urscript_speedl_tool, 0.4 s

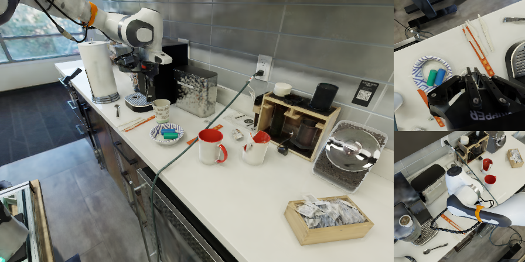R -212 366 836, -14 99 -5, -34 0 94, 12. Camera 515, 1 54 84, 100 -1 0

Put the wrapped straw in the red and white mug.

speedl(in_tool([0.030, -0.002, -0.051, -0.01, -0.06, 0.00]), a=5)
rq_move(254)
